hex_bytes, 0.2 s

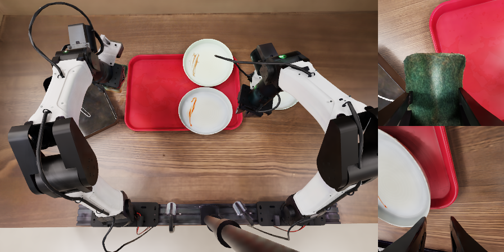R 164 725 279, -27 96 -11, 93 23 -28, 27. L -237 690 389, 10 92 39, 97 0 -23, 43. Camera 806, -1 95 31, 100 1 0

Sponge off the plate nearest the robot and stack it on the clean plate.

7F27F8803810806811B22800800800800800800A70
